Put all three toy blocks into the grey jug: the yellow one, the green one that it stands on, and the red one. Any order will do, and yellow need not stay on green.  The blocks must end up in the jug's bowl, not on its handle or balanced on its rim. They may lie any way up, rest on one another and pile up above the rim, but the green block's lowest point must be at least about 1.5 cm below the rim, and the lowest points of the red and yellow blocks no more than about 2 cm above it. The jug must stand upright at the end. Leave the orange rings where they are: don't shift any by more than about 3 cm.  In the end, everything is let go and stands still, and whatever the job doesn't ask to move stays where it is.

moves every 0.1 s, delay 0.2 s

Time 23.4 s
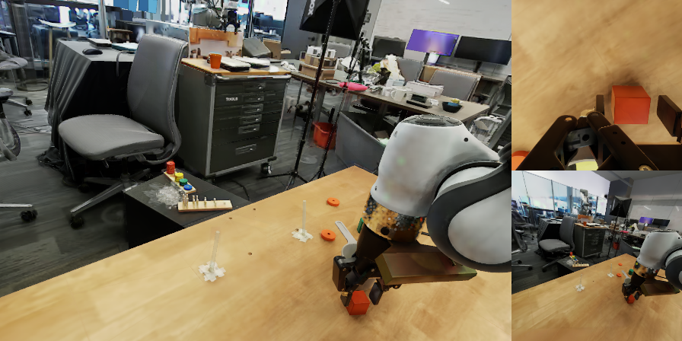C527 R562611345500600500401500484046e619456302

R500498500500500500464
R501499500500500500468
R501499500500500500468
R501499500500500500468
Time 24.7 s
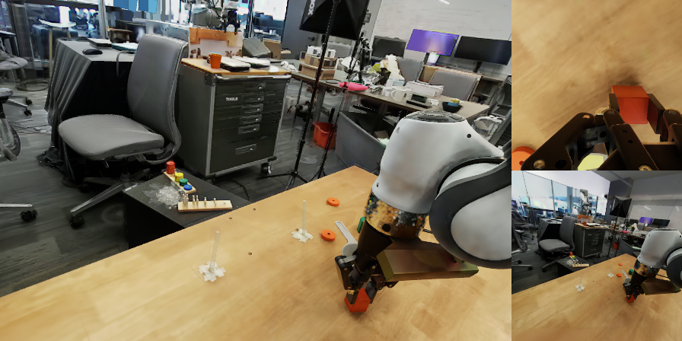C527 R561608346499600501401499483033e622454301

R508444516499489498490
R512458530499488498490
R515473540499487498490
R513491545498487499490
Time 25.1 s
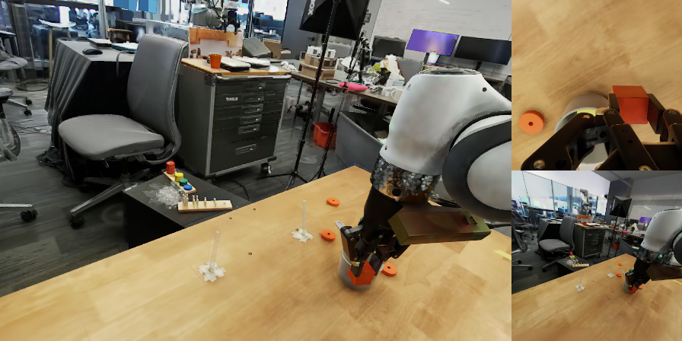C527 R562592351499600502403499475033e628447299

R509502547498488499490
R503509538498491499490
R498513529498493498490
R493513516497496498490
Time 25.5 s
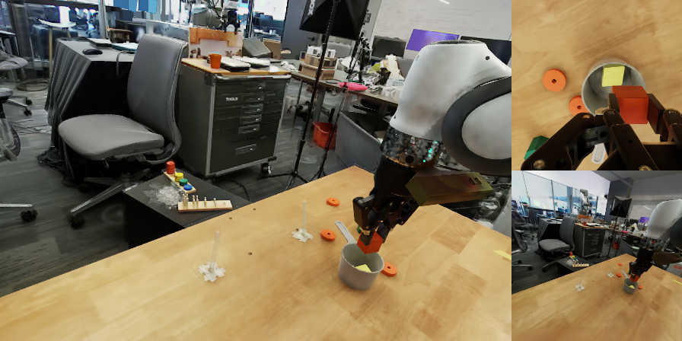C527 R568588364499600502406499465033e633445302

R491512508497497498490
R490509504498498499490
R492507503
R493506503
